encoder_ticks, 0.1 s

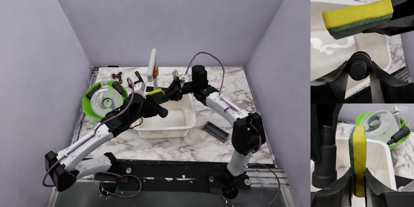R joints 29 104 82 4 -72 -20, 325 55 270, -21 97 -8, 98 21 4, 13. L joints -42 58 55 -23 -8 -46, 256 87 265, 77 -46 -44, -14 -79 59, 36. Camera -162 30 974, 53 8 -85, 10 -99 -3
2373,3237,2986,2097,1225,1822,13,1575,2710,2673,1786,1953,1524,36

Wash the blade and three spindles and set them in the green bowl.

2373,3231,2983,2090,1221,1820,0,1575,2710,2673,1786,1953,1524,0
